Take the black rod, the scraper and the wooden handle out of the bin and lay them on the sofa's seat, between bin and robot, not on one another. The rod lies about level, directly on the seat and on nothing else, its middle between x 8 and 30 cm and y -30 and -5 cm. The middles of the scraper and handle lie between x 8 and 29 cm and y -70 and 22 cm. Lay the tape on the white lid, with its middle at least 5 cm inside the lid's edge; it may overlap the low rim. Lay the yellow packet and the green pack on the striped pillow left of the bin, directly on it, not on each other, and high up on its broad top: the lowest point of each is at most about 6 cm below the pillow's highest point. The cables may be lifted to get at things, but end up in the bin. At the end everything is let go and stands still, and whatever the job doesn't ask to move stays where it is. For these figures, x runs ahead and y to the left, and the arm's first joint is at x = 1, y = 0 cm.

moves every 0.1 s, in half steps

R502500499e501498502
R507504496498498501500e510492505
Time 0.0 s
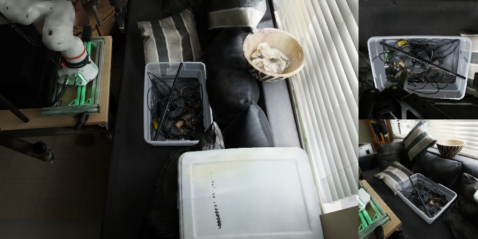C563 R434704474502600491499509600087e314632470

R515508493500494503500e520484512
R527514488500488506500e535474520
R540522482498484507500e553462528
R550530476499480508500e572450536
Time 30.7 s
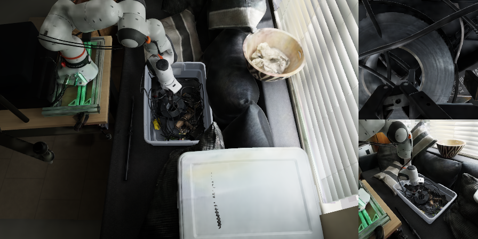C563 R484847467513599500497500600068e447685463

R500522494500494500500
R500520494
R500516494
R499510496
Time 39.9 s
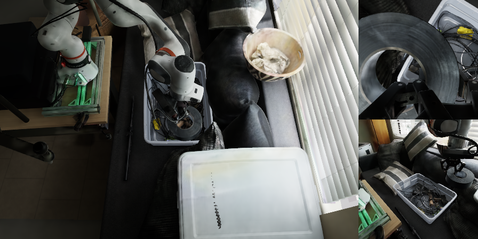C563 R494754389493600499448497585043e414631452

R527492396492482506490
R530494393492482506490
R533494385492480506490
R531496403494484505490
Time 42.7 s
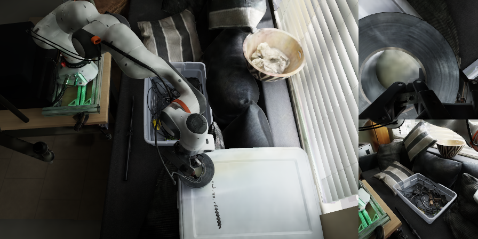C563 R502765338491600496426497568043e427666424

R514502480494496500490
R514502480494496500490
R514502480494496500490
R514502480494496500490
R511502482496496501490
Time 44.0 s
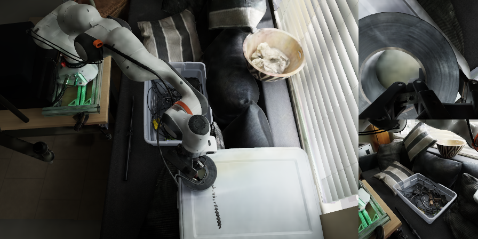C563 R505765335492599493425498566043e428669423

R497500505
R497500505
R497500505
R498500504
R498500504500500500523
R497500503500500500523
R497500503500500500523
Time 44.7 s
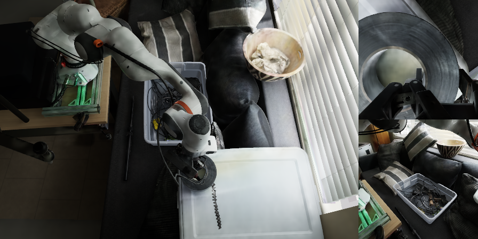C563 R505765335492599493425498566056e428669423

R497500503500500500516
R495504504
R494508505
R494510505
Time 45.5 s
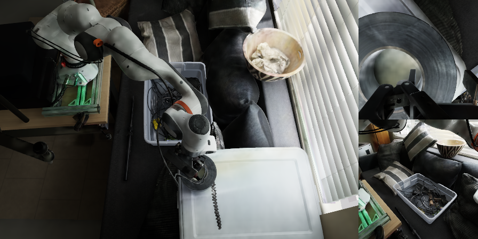C563 R504766335491599494425497566066e428669423

hold
hold
hold
hold
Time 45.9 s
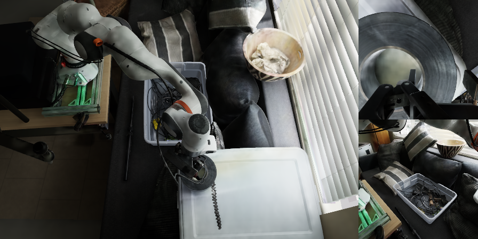C563 R504765335491599493425498566066e428669423

hold
hold
hold
hold
R499458514502506499500
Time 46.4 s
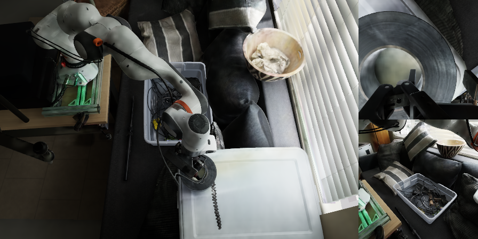C563 R504765335492599493425498566066e428667424

R498414528502510499500
R495416559502522496480
R487432587505532496480
R481462598506534498481
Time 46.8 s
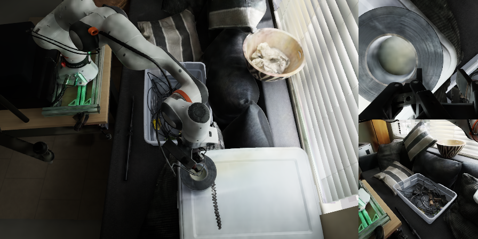C563 R505754342494600494431500573048e426659428

R477488603505538496500
R478502600503540495500
R477508588503538495500
R479508586503540495500
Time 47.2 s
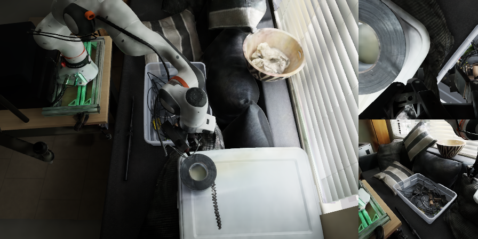C563 R504754357494600496445500584046e423648436

R482506586504542492500
R487502577504540492500
R489508580505542490500
R492514580504546489500
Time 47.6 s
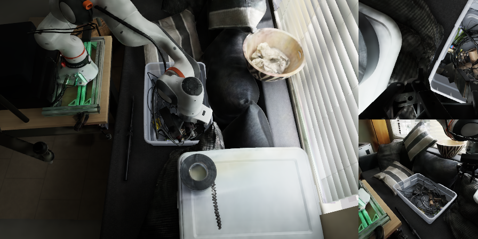C563 R502757370496600498461500592046e421641442

R493514566502540490500
R496522566502542490500
R500528568502546490500
R503524553502540490500
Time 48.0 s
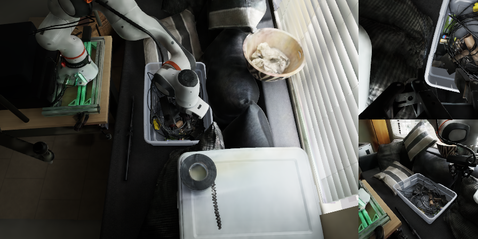C563 R502761382499600499480501598046e420638447

R506534553501542492500
R510540552501546492500
R509536542501542492500
R512544542499542490500
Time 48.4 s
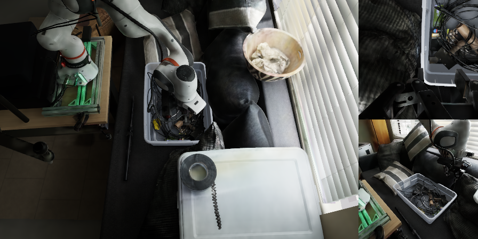C563 R502768392502600499498501600046e421637451

R517552541499544490500
R517550533499540493500
R520558533499542493500
R526566533498544491500
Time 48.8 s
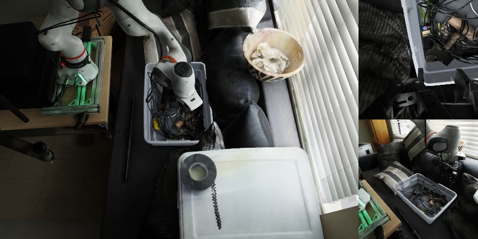C563 R503775401505600498517501599046e423638454

R525564526496542493500
R526570530496542493500
R527574532496546493500
R526566525498542494500
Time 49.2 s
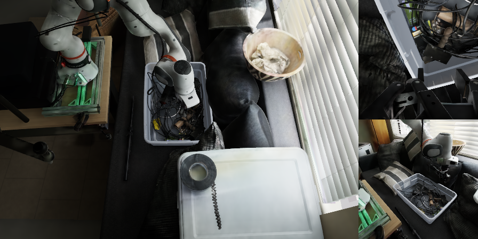C563 R504784409507600496535501594046e427642458

R528570526498542494500
R529574528496544493500
R529568525496540493500
R529578522496538493500
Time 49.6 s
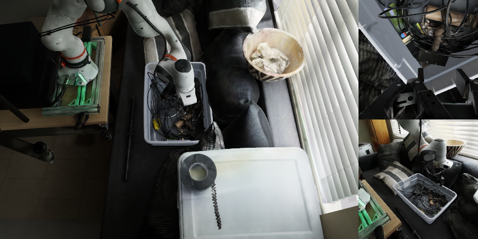C563 R506793417508599494552501585046e432647463

R531586518496536493500
R534594516496536493500
R535576504498528494500
R540584495498522494500
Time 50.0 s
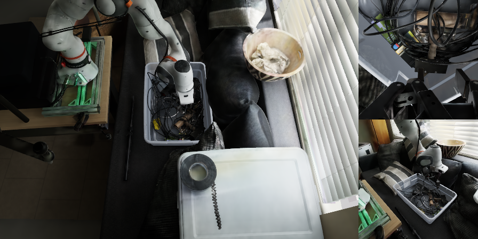C563 R506804423508599492563501578046e437654466

R544590487498518494500
R545598482498518494500
R544588481499514496500
R542586478499512496500
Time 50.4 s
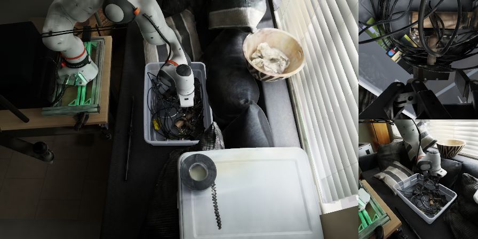C563 R507815424508599490567502575046e441663467

R540576473500510494500
R538568473500508494500
R536560475500508494500
R535552476500508494500
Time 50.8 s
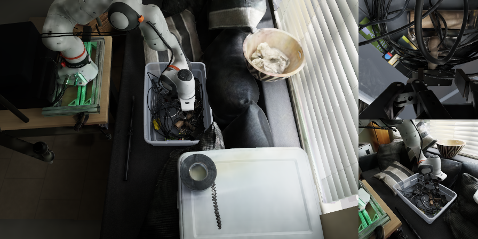C563 R508822423508599490567502574046e444670466

R533546477500508494500
R533542480500508494500
R530540480500506494500
R530540480500506494500
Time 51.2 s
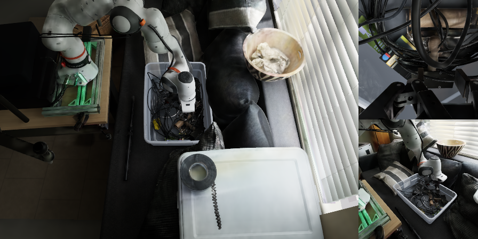C563 R509825422508599490567502574046e445673465

R530542480500506494500
R527536480500508494500
R527532480502506496500
R526526481502506496500
